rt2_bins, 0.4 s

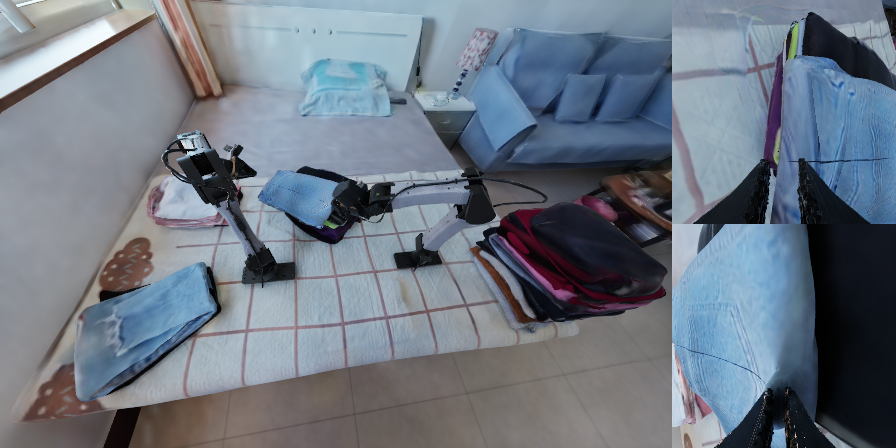R 199 36 179, 65 37 -66, -36 -62 -70, 9. L 393 370 181, 26 -77 -58, -36 -64 68, 19. Camera -272 124 758, 54 -12 -83, -12 -99 6

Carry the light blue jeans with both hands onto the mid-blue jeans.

0 128 128 128 128 128 128 247 125 114 115 125 138 118 201
